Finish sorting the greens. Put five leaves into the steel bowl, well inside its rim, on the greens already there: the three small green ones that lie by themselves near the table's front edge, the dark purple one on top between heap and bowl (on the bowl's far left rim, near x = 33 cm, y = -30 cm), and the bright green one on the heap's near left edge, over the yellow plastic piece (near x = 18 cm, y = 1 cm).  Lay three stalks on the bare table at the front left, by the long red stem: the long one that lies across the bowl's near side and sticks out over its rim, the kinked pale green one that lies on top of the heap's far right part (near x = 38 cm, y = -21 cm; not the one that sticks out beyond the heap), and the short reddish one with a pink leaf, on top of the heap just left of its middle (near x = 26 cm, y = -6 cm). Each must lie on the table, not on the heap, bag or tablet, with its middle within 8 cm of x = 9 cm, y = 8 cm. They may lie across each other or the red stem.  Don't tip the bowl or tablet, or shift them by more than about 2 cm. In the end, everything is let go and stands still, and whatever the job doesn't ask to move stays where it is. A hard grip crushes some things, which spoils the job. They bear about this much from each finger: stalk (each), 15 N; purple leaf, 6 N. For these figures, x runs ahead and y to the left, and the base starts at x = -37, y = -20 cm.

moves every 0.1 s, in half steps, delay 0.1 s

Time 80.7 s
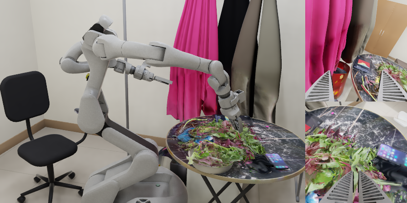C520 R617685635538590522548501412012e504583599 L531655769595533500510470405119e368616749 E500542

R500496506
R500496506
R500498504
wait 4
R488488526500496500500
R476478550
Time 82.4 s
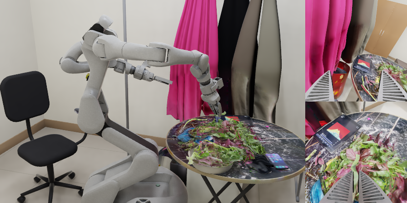C520 R598680678535589528559502420012e506584602 L531655769595533500510470405119e368616749 E500542

R433506640500486500500e528532556
R433506640500486500500e528538564
R424532630500486502500
R426544624500484502500
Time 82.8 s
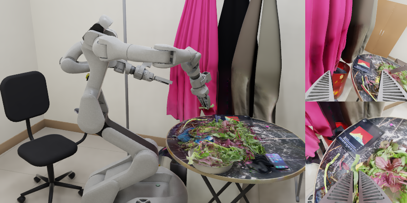C520 R585681708533589531567501426012e512589614 L531655769595533500510470405119e368616749 E500542

R448564596500490502500
R466584564
R484602528e488574530
R492606512e480578520
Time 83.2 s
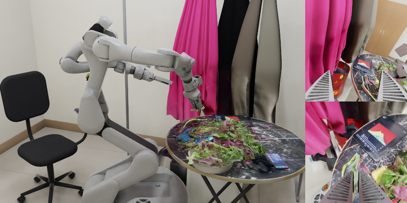C520 R576693725530590533571502430012e514597625 L531655769595533500510470405119e368616749 E500542

R490594502
R490576502
R496540500
R498518500
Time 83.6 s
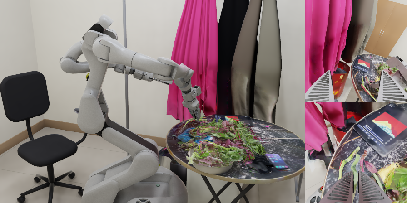C520 R575708726529590533571502430012e512606628 L531655769595533500510470405119e368616749 E500542

R502506500
R502506500
R500506498
R500506498
R500504498
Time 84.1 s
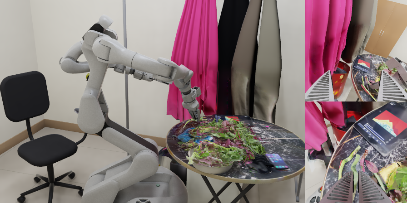C520 R575709726529590533571502430012e512607628 L531655769595533500510470405119e368616749 E500542

hold
hold
hold
R500500498500500500511
R500500500500500500511
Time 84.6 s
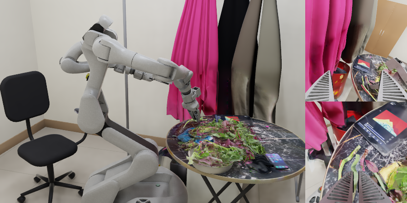C520 R575709726530590533571502430013e512607628 L531655769595533500510470405119e368616749 E500542

R500500500500500500508
hold
hold
hold
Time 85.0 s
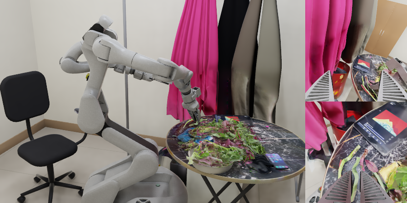C520 R575709726530590533571502430021e512607627 L531655769595533500510470405119e368616749 E500542

R500468500
R498434500
R488402484500504500500
R476390466500506502500
R456416438496536512500
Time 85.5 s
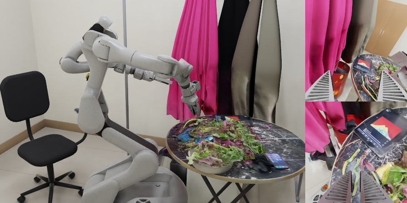C520 R573697725530590532570503428021e513602624 L531655769595533500510470405119e368616749 E500542

R442444416494564520500e492478458
R422474402494574524500e500416448
R416488392494576522500
R436470390494578516500
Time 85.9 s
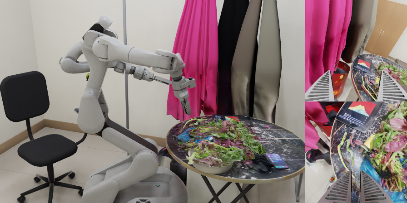C520 R555691706524596516535507407021e512592615 L531655769595533500510470405119e368616749 E500542

R438464392494578516500e496366476
R444490406494574518510e494424486
R452512424494572516510
R460550446496542510506
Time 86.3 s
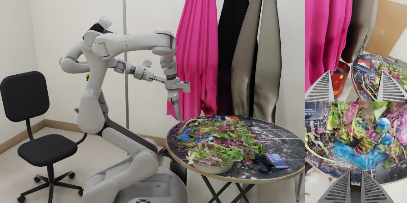C520 R540690687516599502487504401025e512572610 L531655769595533500510470405119e368616749 E500542

R468576464498514506500
R480572486
R492558496
R498532502
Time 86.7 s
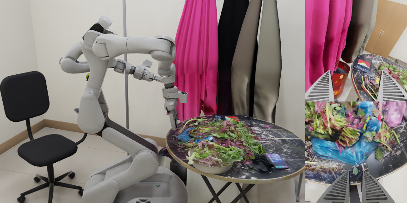C520 R534703679511599498469502405030e511578609 L531655769595533500510470405119e368616749 E500542

R498512502
hold
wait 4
R500514502500508500500
R502530504500516500500
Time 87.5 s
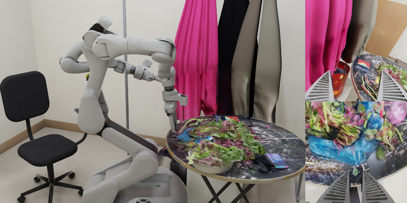C520 R534706679511599498468502405030e511580610 L531655769595533500510470405119e368616749 E500542

R498532504500512500500
R494526502500506502500
R496522498
R498520496e496520496
